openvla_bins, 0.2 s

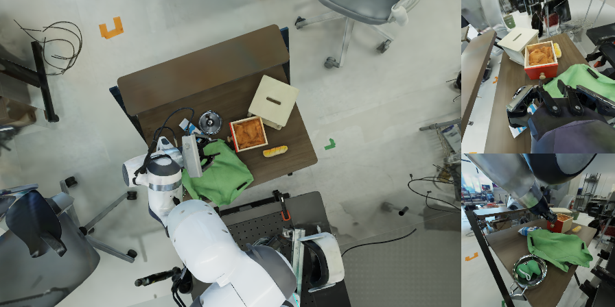R -56 -22 1023, 72 -25 65, 19 97 16, 45. Camera 1126, 0 -6 -100

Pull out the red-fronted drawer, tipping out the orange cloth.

127 126 131 127 129 125 132
